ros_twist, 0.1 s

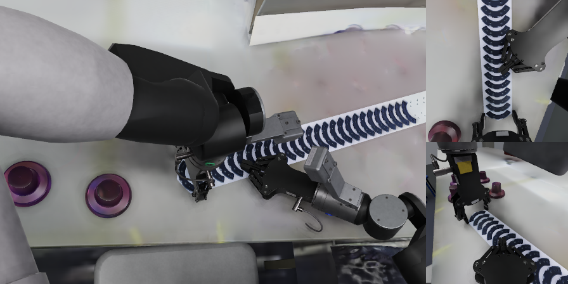R 324 -55 12, 47 77 -44, 85 -53 0, 0. L 307 55 21, 0 -1 -100, -97 -26 1, 65. Camera 142 192 706, 30 -25 -92, -8 -97 24

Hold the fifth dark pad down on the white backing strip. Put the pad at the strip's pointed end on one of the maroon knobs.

right_twist: {linear: {x: 0.002, y: 0.003, z: -0.020}, angular: {x: 0.00, y: 0.00, z: 0.00}}
right_gripper: {position: 0.000}
left_twist: {linear: {x: 0.005, y: -0.004, z: -0.022}, angular: {x: 0.00, y: 0.00, z: 0.00}}
left_gripper: {position: 0.064}
